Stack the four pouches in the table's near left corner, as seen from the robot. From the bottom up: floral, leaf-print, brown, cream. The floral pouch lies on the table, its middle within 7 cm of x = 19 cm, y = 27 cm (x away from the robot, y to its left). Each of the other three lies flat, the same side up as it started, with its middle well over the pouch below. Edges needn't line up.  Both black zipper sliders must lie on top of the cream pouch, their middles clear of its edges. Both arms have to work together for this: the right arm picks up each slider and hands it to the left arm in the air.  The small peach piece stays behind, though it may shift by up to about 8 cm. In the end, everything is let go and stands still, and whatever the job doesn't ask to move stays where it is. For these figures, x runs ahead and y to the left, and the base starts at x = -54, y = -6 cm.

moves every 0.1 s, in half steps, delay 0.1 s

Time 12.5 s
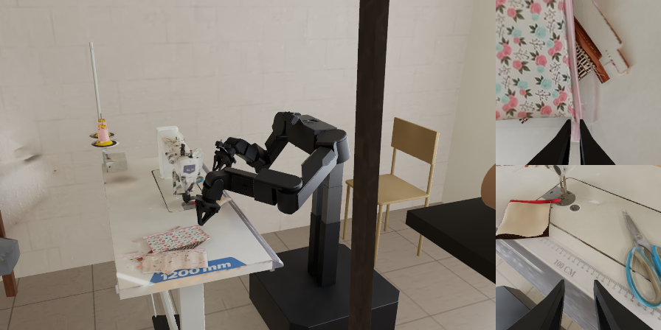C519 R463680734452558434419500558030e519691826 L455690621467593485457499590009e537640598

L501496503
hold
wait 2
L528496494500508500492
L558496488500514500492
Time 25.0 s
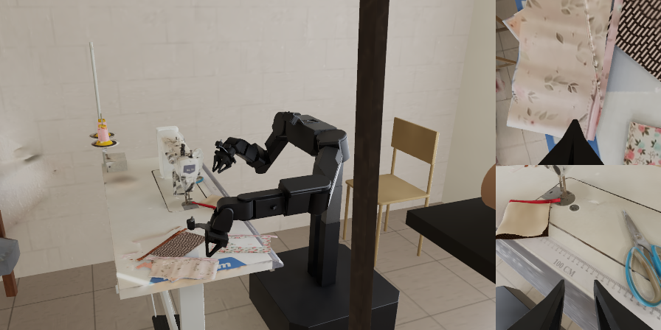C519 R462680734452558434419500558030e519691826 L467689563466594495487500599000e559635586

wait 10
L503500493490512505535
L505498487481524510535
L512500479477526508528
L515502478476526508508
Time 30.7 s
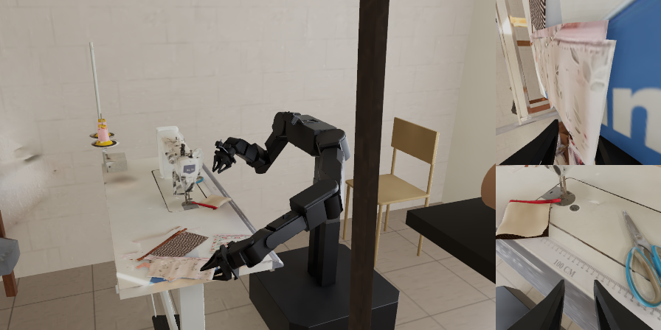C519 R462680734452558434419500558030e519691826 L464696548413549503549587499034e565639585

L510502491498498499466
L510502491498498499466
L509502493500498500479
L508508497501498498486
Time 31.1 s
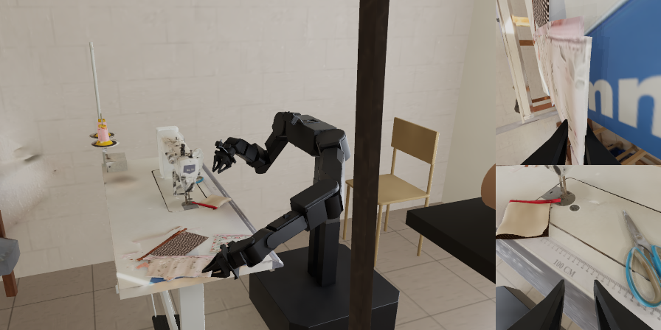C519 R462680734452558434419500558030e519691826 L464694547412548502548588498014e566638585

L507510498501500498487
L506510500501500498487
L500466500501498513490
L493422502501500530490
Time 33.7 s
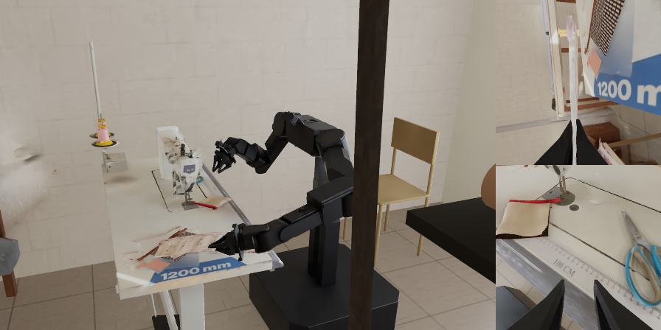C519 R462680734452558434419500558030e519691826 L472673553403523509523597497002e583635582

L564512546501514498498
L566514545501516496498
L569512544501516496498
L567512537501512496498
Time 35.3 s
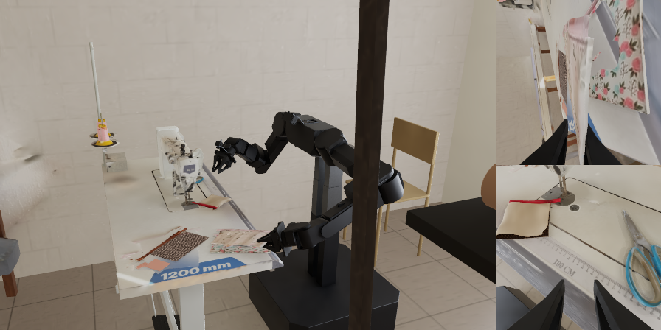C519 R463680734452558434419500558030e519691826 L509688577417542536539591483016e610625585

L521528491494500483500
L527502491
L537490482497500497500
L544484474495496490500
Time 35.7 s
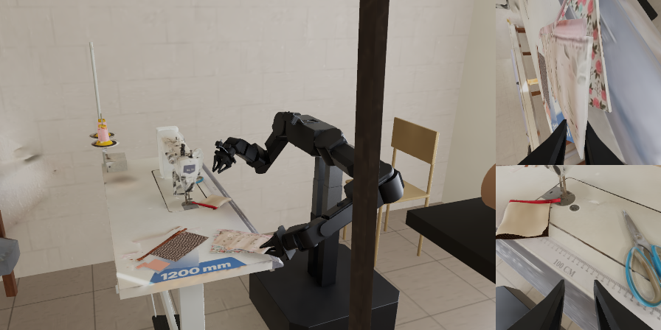C519 R463680734452558434419500558030e519691826 L513690577420549536545587480017e612624585

L538456478490496481500
L524428488487500478500
L501430496491502495500
L496464499
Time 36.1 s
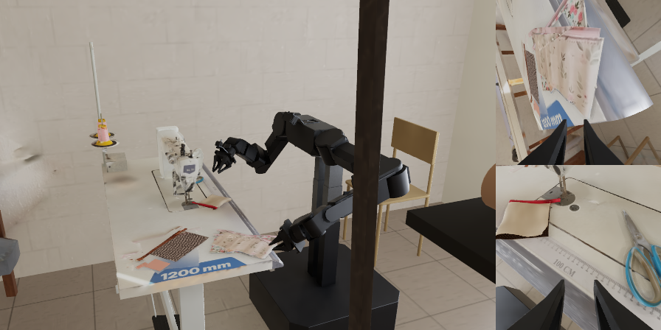C519 R463680734452558434419500558030e519691826 L517680573427561531555580475017e617620587

L506504500
L509508499
L509508499
L509508499
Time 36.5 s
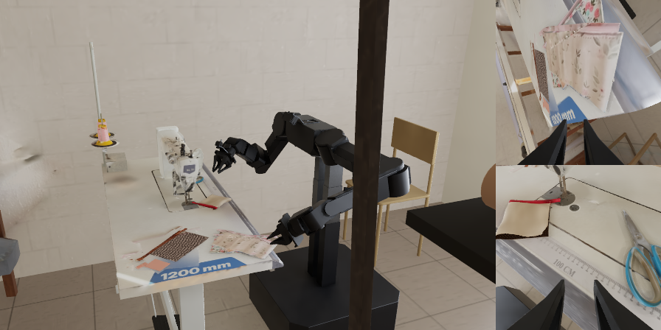C519 R463680734452558434419500558030e519691826 L517680573427560531555580475017e618620588

L507506498
L505502498
L503502497
hold
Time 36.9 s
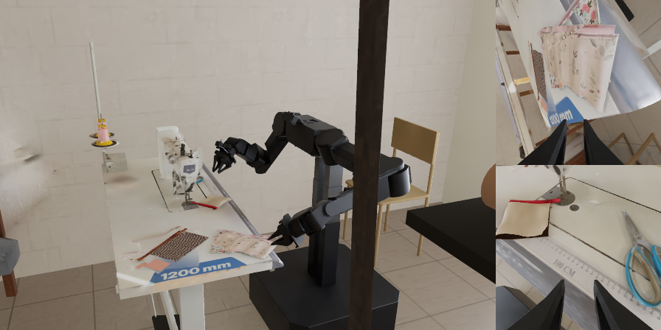C519 R463680734452558434419500558030e519691826 L518681573427561531556579475017e618620588

hold
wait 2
L486502509508484497513
L469504518513470494513
L456498536514472497508
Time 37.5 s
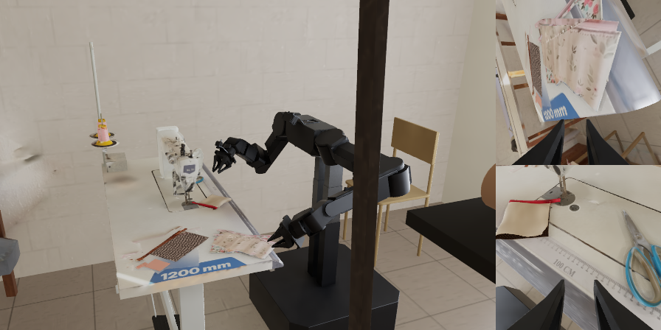C519 R463680734452558434419500558030e519691826 L518683573426563524562577487028e618620588

L450490541516472498500
L444488540513474499500
L444488540513474499500
L446490539513474499500
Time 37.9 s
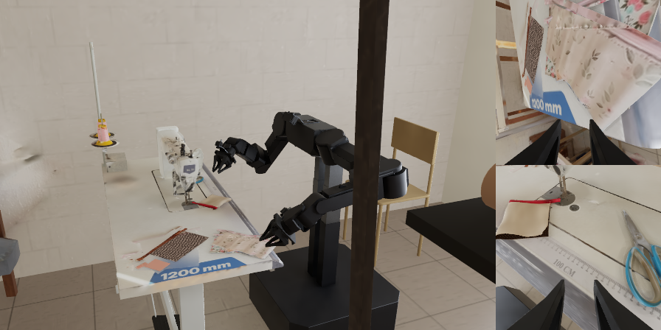C519 R463680734452558434419500558030e519691826 L511684577424564513565575510029e616621587

L447490537513474499500
L447492537515472499500
L448492535513472499500
L447492537514472497500
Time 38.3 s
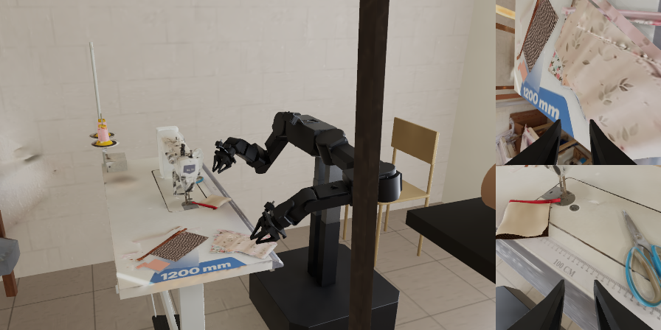C519 R463680734452558434419500558030e519691826 L502685582426567500562569537029e609624585

L447490537516472498500
L445488537513474499500
L448490535513472499500
L447490537515472499500
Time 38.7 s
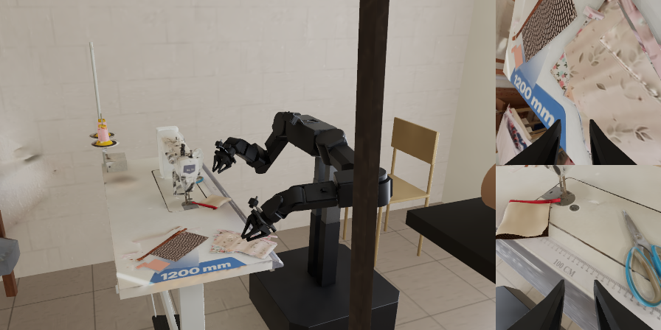C519 R463680734452558434419500558030e519691826 L494685586430571489552561559029e601628583

L448492540515472499500
L448494540514472497500e444538495
L451496543517472496500e441542497
L450502545518472498500
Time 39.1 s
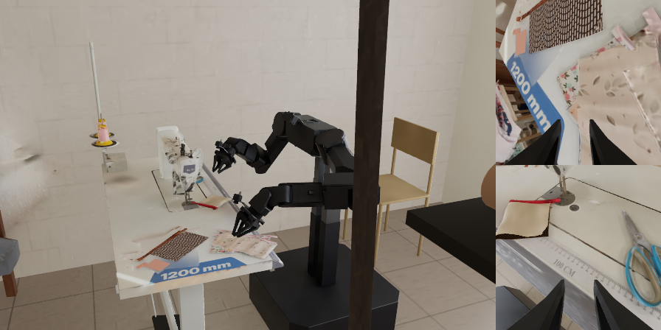C519 R463680734452558434419500558030e519691826 L486683591436574480536553577029e591633582

L454504542517472496500
L456504543517472494500
L452502539517470496500
L451500537519470496500
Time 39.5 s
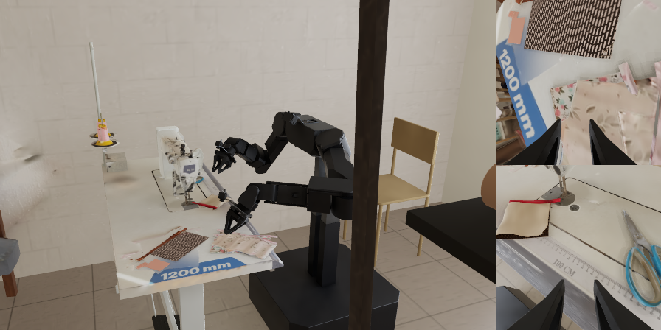C519 R463680734452558434419500558030e519691826 L479685597446580474519542589029e578639583

L450500534519470496500
L449498525516466498500
L448496523516464498500
L448494523516466498500
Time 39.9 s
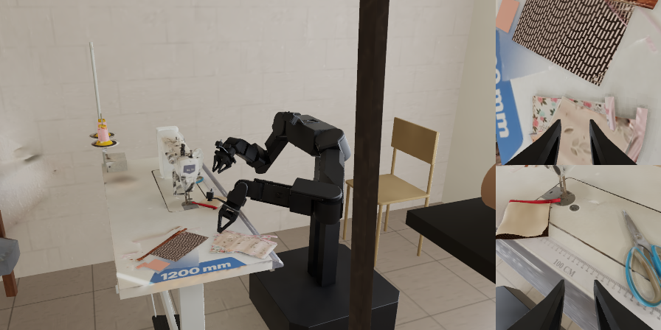C519 R462680734452558434419500558030e519691826 L473687603454584472501532595029e566644585

L448494523517466496500
L449494521517464496500e421488527
L447494520516464498500e419478531
L450494519513466494500
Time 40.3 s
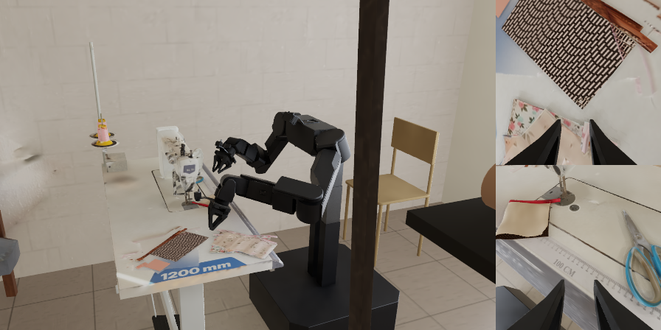C519 R462680734452558434419500558030e519691826 L465686608464589473477520595029e552646590

L453504521514466492500
L452506524516466493500
L453502522516464493500e426470542
L452502520516462493500e427462545
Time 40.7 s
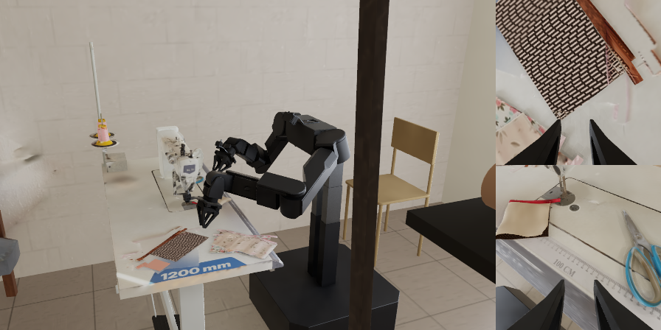C519 R462680734452558434419500558030e519691826 L457689615477595479453508588029e537643598

L448494512508464495500
L452502518515464495500
L455510523518462492500
L468502511510476495500e458474537
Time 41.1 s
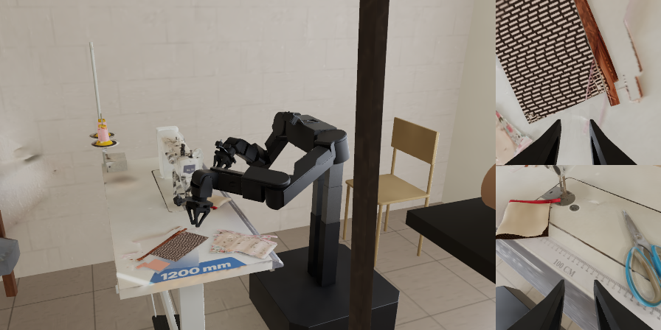C519 R462680734452558434419500558030e519691826 L450690618485597481436505577029e526639606

L469496509509478499500e463466535
L473490498503476499500
L470500506508474497500
L478502513505486498500
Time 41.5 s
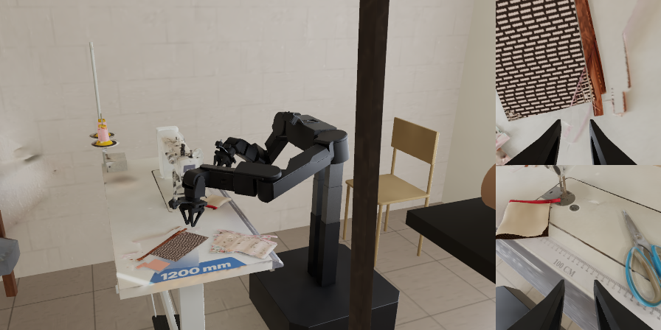C519 R462680734452558434419500558030e519691826 L445690620490598486425502566029e520636612

L481498510505488498500e477476527
L484498507507486498500e480470524
L479488492498484499500
L480492507504488500500
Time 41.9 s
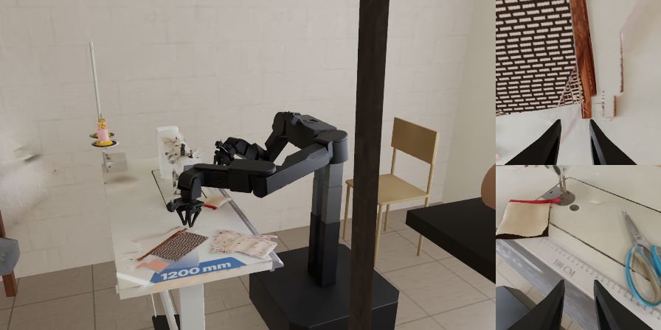C519 R462680734452558434419500558030e519691826 L443691622493599490419501559029e515633617

L480500512505488498500
L483500511507486498500
L487498506504490500500e484482524
L492494503e490482513
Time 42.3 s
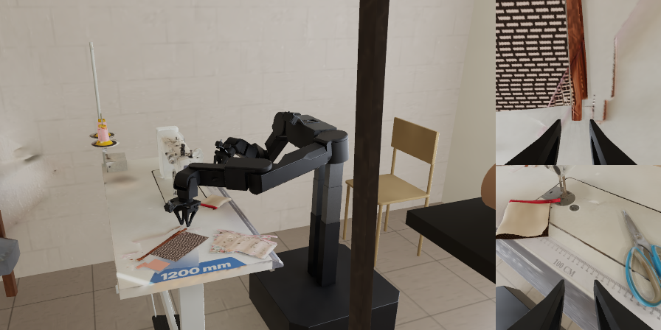C519 R462680734452558434419500558030e519691826 L440693625496600496415499553029e512632621

L492486488493498502500
L494490498
L495496502
L495496502
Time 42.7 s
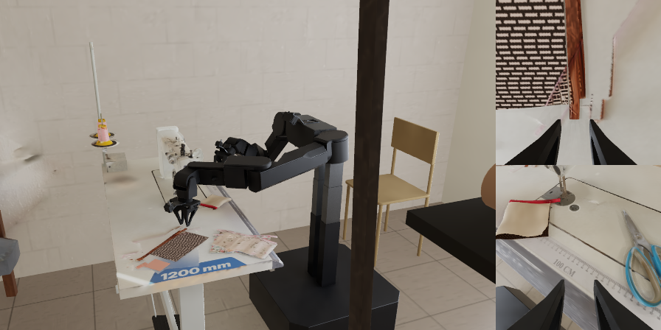C519 R462680734452558434419500558030e519691826 L440692624495600492415500553029e511631622

L495496502
L497496503
hold
hold
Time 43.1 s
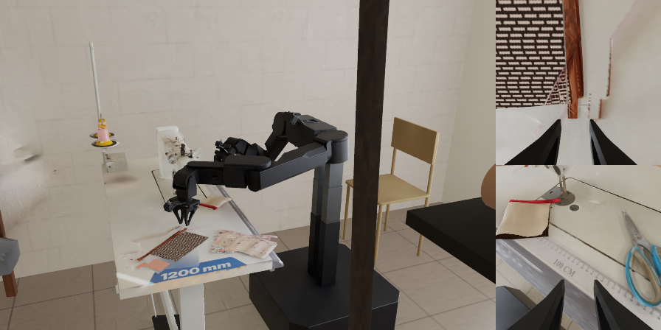C519 R462680734452558434419500558030e519691826 L439691624495600492415500552029e511630622

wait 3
L501506498
L501512496
L501518496
L503518497
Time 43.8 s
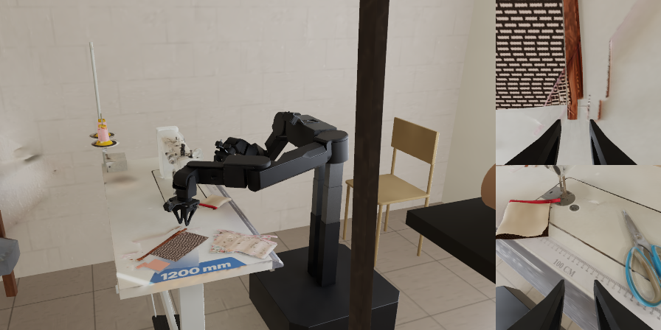C519 R462680734452558434419500558030e519691826 L439691623494599491415500552029e511630623

L506522500e499500502
L506528502e499502504
L504522491
L502518494
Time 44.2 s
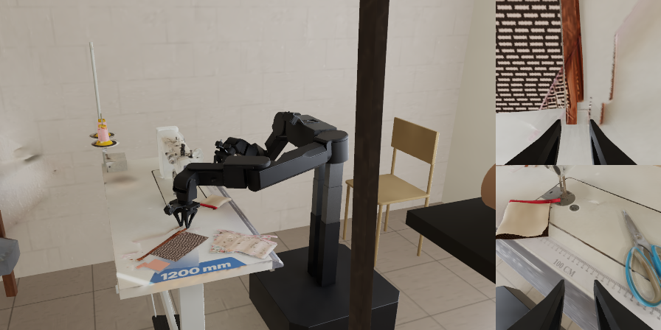C519 R462680734452558434419500558030e519691826 L439694624495600493415499552029e511630623

L503522499
L504526501
L506532502
L507532505
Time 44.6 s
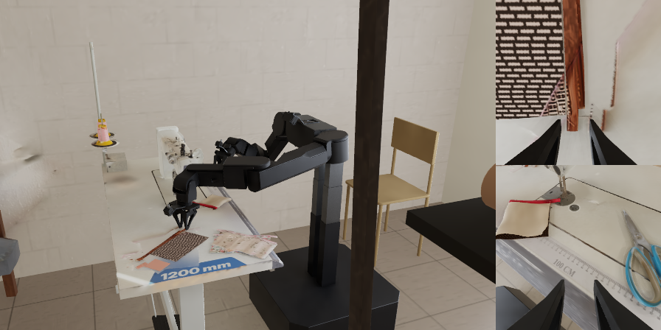C519 R462680734452558434419500558030e519691826 L439696623494599491415500552029e511631623

L505532504
L500500500500500500500
L500500500
hold
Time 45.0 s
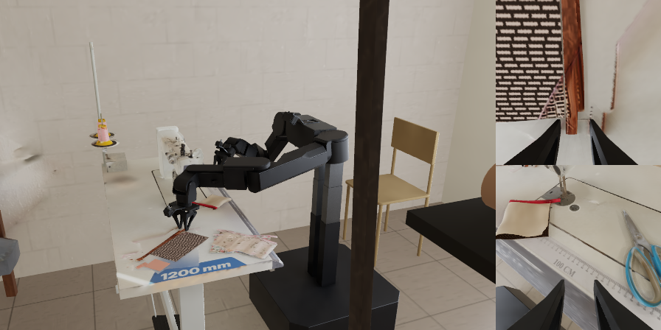C519 R462680734452558434419500558030e519691826 L439696623494599492414499552030e511632623

hold
L500504500
L500506500
L500506500500500500470
L502506501500500500470
L502506501500500500483
L502506501500500500490
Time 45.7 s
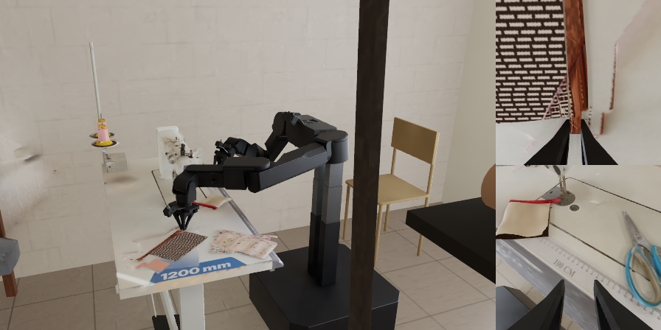C519 R462680734452558434419500558030e519691826 L438696623494599492414499552011e511632623

L502506501500500500490
L502506501500500500490
L502478501
L502452501
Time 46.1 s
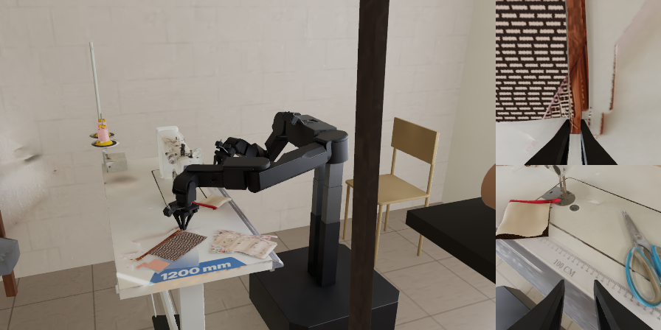C519 R462680734452558434419500558030e519691826 L439696623494599492414499551011e511631623

L498454499
L494468498
L501494498
L503500497
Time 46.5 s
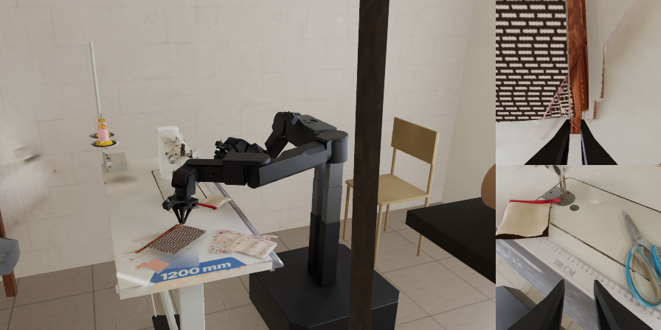C519 R462680734452558434419500558030e519691826 L438690623493599492414498551011e511628623

L503500497
hold
hold
hold
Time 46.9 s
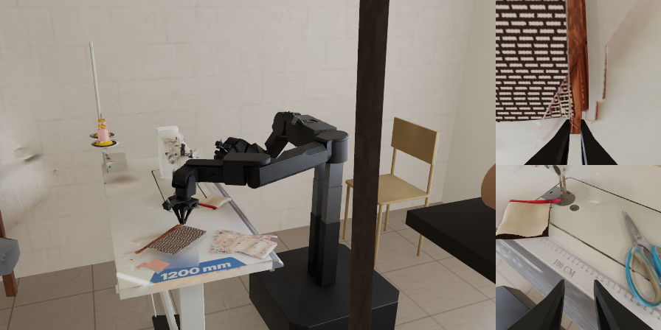C519 R462680734452558434419500558030e519691826 L438690623493599491414499551011e512628622

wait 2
L529500496500510500490
L559498491500520500490
L579500484500524500490
L553502490500516500490
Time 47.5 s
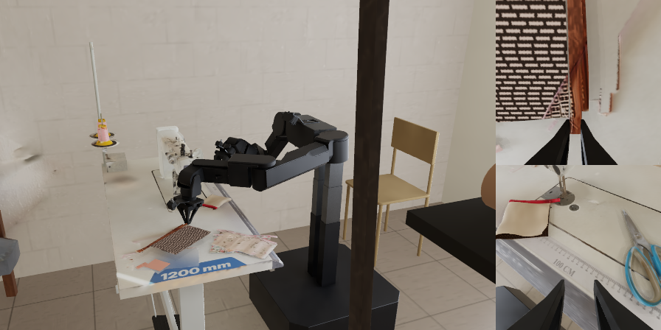C519 R462680734452558434419500558030e519691826 L445689621493599492418499558011e516627615

L549500506501520498490
L558502510501524498490
L574500499500526500490
L554500489500516500490e547484462
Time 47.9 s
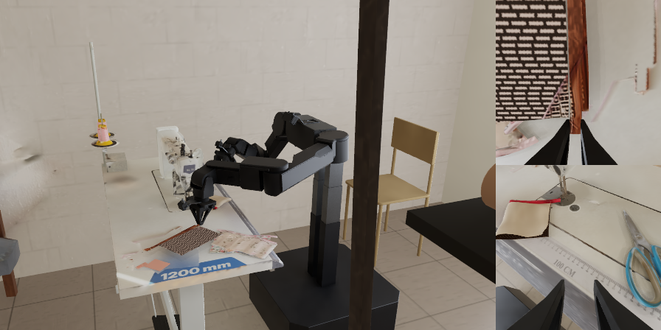C519 R462680734452558434419500558030e519691826 L459689619492599493427499569011e528626604

L553500497500516500490e545482468
L555492498497522501490
L569488495499526502490
L550492487499514502490
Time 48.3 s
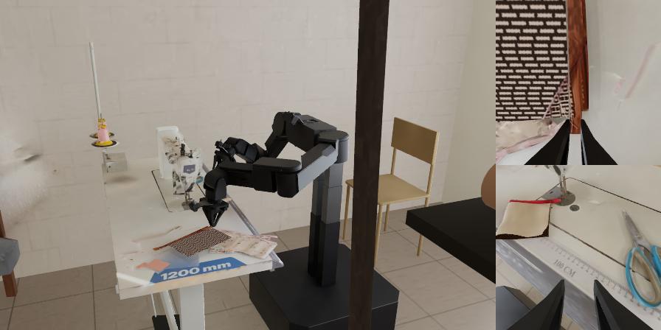C519 R462680734452558434419500558030e519691826 L469690618492600495436499577011e537625597

L550494492499516502490
L555494498499522502490
L572492492497524501490
L550492487497514501490
